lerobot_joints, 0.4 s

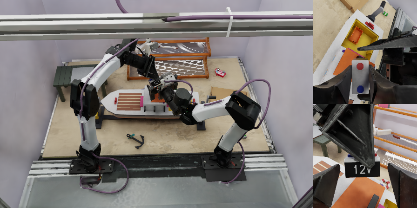R joints 59 79 35 57 29 -14, 289 -5 266, 86 48 19, 46 -88 13, 87. L joints -29 100 101 -46 46 2, 311 -4 279, 7 -86 -50, -80 -35 48, 28. Camera -638 29 1172, 66 -2 -75, -4 -100 0
{"right_j1.pos": 58.6, "right_j2.pos": 78.7, "right_j3.pos": 34.7, "right_j4.pos": 56.6, "right_j5.pos": 28.7, "right_j6.pos": -13.9, "right_grip.pos": 100, "left_j1.pos": -28.9, "left_j2.pos": 99.9, "left_j3.pos": 101.0, "left_j4.pos": -46.2, "left_j5.pos": 45.9, "left_j6.pos": 1.9, "left_grip.pos": 32}

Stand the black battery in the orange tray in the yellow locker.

{"right_j1.pos": 62.9, "right_j2.pos": 69.8, "right_j3.pos": 30.4, "right_j4.pos": 52.3, "right_j5.pos": 32.9, "right_j6.pos": -14.9, "right_grip.pos": 100, "left_j1.pos": -28.9, "left_j2.pos": 99.9, "left_j3.pos": 101.0, "left_j4.pos": -46.2, "left_j5.pos": 45.9, "left_j6.pos": 1.9, "left_grip.pos": 0}
